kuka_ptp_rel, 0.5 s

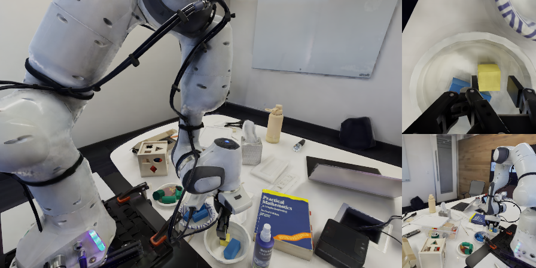R joints -26 39 -2 -148 -1 187 35, 345 -182 61, 0 0 -100, 88 47 0, 41. Camera -25 -455 650, 63 64 -43, 71 -71 -2

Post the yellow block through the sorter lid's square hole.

PTP_REL {A1 -0.04, A2 2.32, A3 0.06, A4 1.27, A5 0.04, A6 1.04, A7 0.02}
GRIP(40.2)
